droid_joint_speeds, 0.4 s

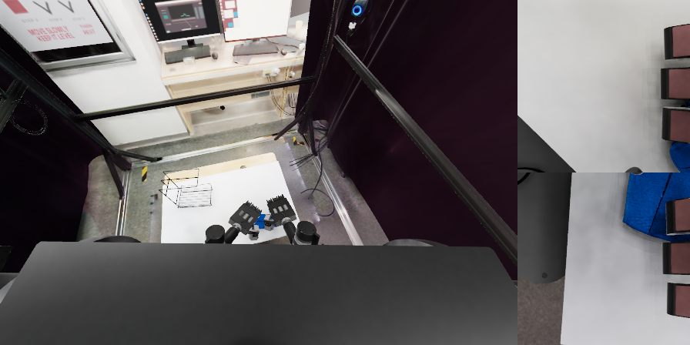R joints 109 -99 -138 -50 -57 27 70, 380 -71 63, 6 75 -66, 65 -53 -54, 51, tips -24 92 160, -26 140 167, -31 162 143, -30 185 120. L joints 82 107 107 46 97 2 107, 340 57 51, -18 -74 -65, -77 -31 56, 50, tips -22 -99 157, -26 -147 162, -32 -171 139, -32 -189 112. Torso joints 36. Base. Camera 115 0 1047, 51 1 -86, 1 -100 -1

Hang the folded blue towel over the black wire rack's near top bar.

[-0.09, 0.01, -0.07, -0.04, -0.13, 0.06, 0.15, 0.57, 0.000, 0.000, 0.000, 0.000, 0.000, 0.000, 0.000, 0.000, 0.000, 0.000, 0.000, 0.000, -0.05, 0.01, 0.02, -0.05, -0.02, -0.02, 0.00, 0.59, 0.000, 0.000, 0.000, 0.000, 0.000, 0.000, 0.000, 0.000, 0.000, 0.000, 0.000, 0.000, 0.000, 0.000, 0.000, 0.000]
